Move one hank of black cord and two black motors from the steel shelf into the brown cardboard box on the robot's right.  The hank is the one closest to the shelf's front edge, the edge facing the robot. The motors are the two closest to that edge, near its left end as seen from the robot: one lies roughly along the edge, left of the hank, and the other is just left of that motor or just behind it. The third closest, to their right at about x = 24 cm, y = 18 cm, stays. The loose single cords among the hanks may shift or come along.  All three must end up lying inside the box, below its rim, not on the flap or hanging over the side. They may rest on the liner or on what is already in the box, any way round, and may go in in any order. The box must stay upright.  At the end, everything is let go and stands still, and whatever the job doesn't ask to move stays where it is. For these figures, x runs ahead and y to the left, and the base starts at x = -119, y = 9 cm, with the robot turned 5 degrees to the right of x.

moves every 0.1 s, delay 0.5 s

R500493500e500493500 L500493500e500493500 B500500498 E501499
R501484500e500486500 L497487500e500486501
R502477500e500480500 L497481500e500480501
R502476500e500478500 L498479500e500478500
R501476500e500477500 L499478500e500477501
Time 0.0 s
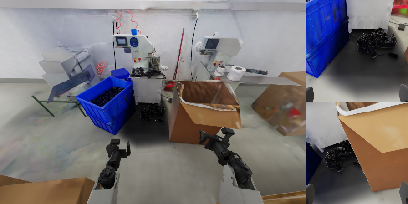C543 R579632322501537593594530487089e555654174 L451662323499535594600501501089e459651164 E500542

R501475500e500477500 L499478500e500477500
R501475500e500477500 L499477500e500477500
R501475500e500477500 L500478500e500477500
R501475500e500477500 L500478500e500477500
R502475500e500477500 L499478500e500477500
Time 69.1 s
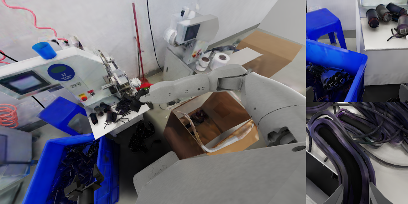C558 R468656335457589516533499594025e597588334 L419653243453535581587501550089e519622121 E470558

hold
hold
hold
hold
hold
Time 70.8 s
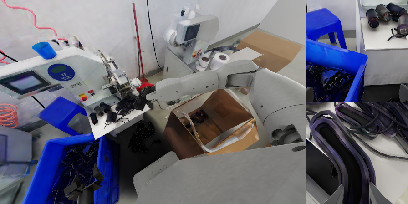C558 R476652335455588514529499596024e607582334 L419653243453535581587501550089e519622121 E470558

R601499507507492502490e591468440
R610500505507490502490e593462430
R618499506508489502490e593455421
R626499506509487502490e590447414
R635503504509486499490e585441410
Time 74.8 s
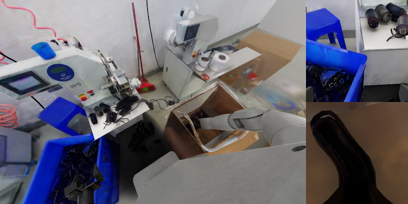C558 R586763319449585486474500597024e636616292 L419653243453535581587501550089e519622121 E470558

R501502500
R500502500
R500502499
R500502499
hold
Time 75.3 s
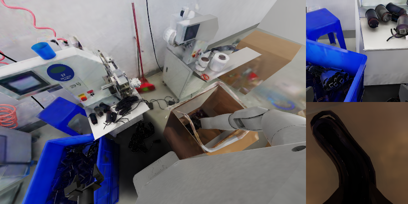C558 R588763320450586487474500597024e636616292 L419653243453535581587501550089e519622121 E470558

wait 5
R500502500500500500525
R500502500500500500525
R501501500500500500517
hold
hold
hold
hold
R501496500
R502491501
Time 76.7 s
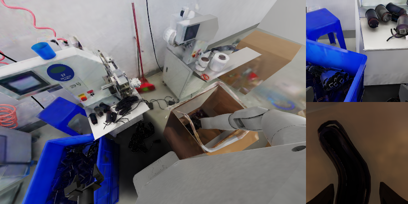C558 R588763320450586487474500597047e636616292 L419653243453535581587501550089e519622121 E470558

R507479504
R511471508
R515458512
R517451514
R517444517502500499500
R517444518503499498500
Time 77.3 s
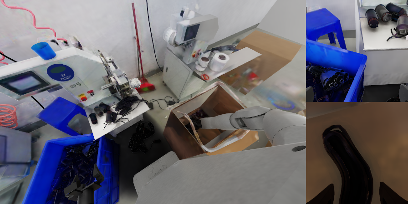C558 R588761319450585486474501596047e639613293 L419653243453535581587501550089e519622121 E470558

R512463513
R512463512502500498500
R515455512503499497500
R510444509503498499500
R518441518504499498500
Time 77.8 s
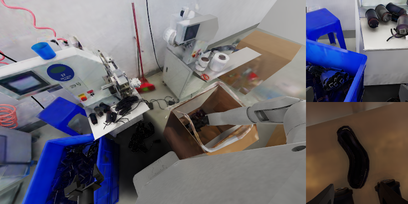C558 R594741321451586486473501596047e652595295 L419653243453535581587501550089e519622121 E470558

R523442520504500497500
R520442516504499497500
R517443513504498498500
R517443513503498498500
R517445514503499498500
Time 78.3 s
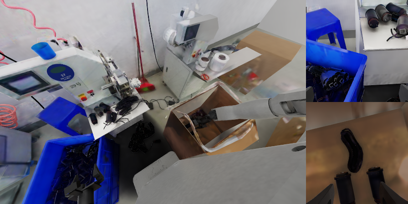C558 R599719324453588487471499596047e662576295 L419653243453535581587501550089e519622121 E470558

R516447514504500498500
R513457511503500498500e503459493
R511465508502500498500e500466496
R509476503e499474498
R509486495
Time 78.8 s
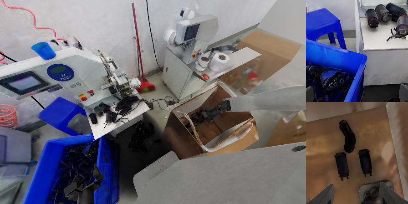C558 R608691330457590490468495595047e670552290 L419653243453535581587501550089e519622121 E470558

R506496495
R502499499
hold
hold
hold
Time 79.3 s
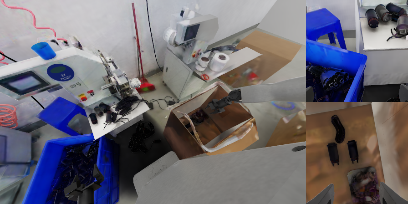C558 R611673336459591495468491594047e672536287 L419653243453535581587501550089e519622121 E470558

hold
hold
hold
hold
hold
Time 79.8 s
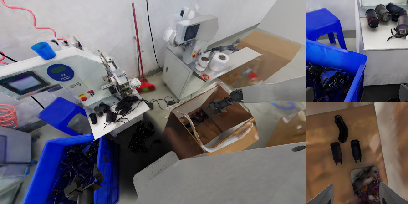C558 R612672336460591494468492594047e672535286 L419653243453535581587501550089e519622121 E470558

hold
hold
hold
hold
hold
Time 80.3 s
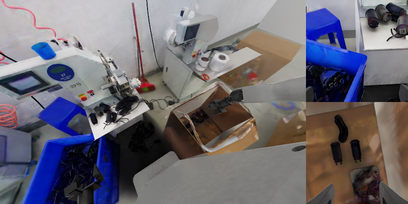C558 R612672336460591494468492594047e672535286 L419653243453535581587501550089e519622121 E470558

hold
hold
hold
hold
hold
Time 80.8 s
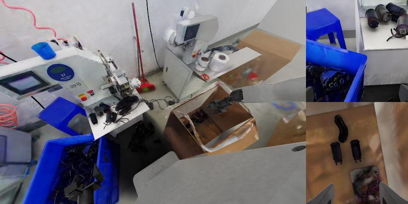C558 R612672336460591494468492594047e672534286 L419653243453535581587501550089e519622121 E470558

done
